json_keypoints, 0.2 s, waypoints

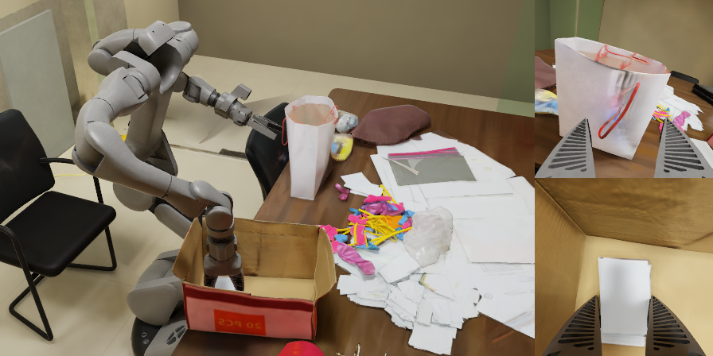R 364 -362 27, -3 8 -100, 92 38 0, 82. L 298 266 215, 93 2 -36, 14 -94 30, 119. Camera 902 -1456 1265, -29 77 -56, 94 35 0
{"right": {"points": [368.6, -372.0, 146.7, 317.1, -381.7, 27.2, 411.7, -342.3, 27.2]}, "left": {"points": [186.7, 264.2, 259.1, 308.0, 200.8, 236.5, 288.9, 331.8, 194.3]}}

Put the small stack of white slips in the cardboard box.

{"right": {"points": [367.5, -371.8, 147.7, 307.1, -385.1, 28.1, 420.0, -338.3, 28.3]}, "left": {"points": [186.7, 264.2, 259.1, 308.0, 200.9, 236.5, 288.9, 331.8, 194.3]}}
